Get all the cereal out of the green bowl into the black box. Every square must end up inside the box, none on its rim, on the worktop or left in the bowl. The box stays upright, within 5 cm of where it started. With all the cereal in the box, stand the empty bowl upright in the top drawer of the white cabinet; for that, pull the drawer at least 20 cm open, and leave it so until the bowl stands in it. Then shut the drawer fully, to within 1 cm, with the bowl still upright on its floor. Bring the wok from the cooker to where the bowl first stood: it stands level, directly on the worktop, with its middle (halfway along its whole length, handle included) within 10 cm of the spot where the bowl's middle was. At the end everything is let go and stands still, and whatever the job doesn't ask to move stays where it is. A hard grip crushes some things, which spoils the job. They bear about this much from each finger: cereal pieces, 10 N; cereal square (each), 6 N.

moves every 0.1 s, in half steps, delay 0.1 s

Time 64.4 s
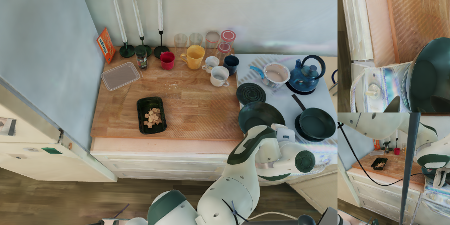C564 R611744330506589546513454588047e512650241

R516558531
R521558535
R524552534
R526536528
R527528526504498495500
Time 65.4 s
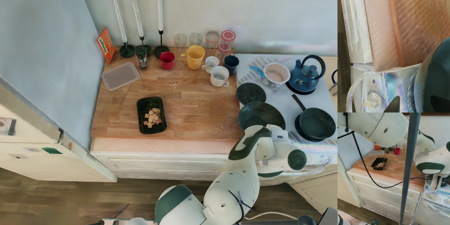C564 R610755334505589546514454588047e516653245

R527522526
R525518524502500494460
R524512521502500494460
R523510519502498494467
R522510516501498496487
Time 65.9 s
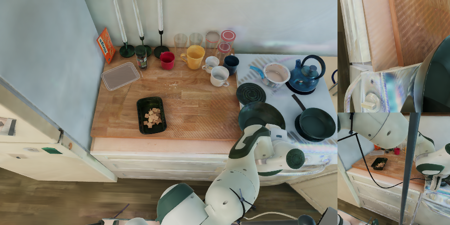C564 R611756335506589546514454587008e517654246

R519516511
R518518510
R516518510
R514518507
R514516507
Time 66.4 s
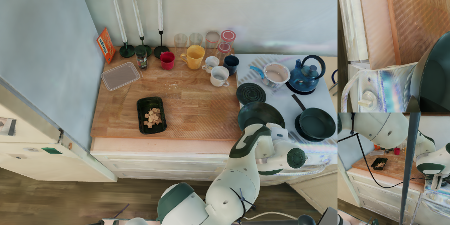C564 R612756336506588547513453587002e518654246

R513516507
R513516507
R511516506
R508516503
R508516503
R506516502
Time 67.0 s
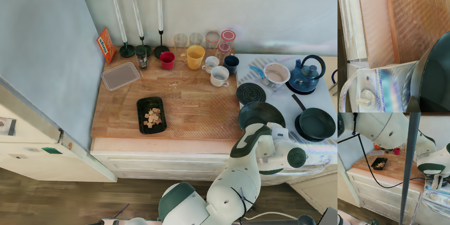C564 R613756337506588547513453587002e518655247

R506516502
R504516499
R504516499
R504516499
R504516499
R504516499
R504516499
R503504499
R502494501
R500470500
R498446499
R496426501
R494408500
R492402499
R492398499
R494400498
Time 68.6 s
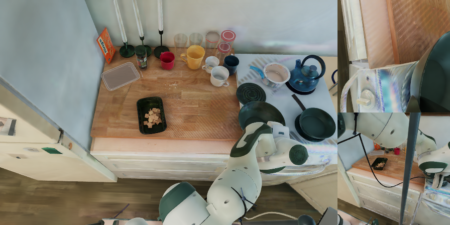C564 R613755337505589545513455588002e519655247

R497402497504502495499
R497404497504502495499
R497404497506504496499
R497404497506504496499
R497404497506504496499
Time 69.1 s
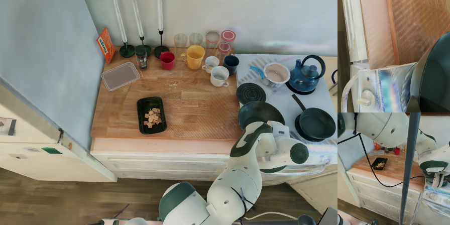C564 R613754337504590544513456589002e518655247

R497408497506502494499
R496418499505502493499
R496438501505500493499
R496464501
R498488499
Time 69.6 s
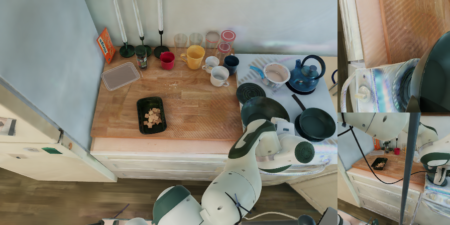C564 R612743337506588546513453587002e515652244

R499508497
R501516498
R503514499
R506506502
R508500507
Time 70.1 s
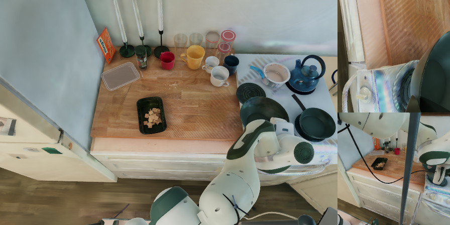C564 R611743336506589546513454588002e513651243

R510498508
R510498508
R510498508
R508498507
R506500506
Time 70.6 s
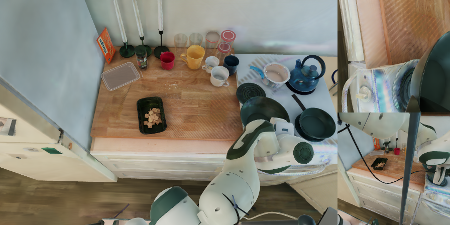C564 R611743336507588546513453587002e513651243

R504500506
R505500504
R503500503
hold
hold
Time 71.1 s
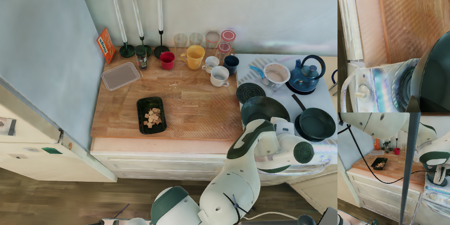C564 R612743337507588546513453587002e514651244

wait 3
R484500503
R473500505
R443500512
R416500517
R379500518
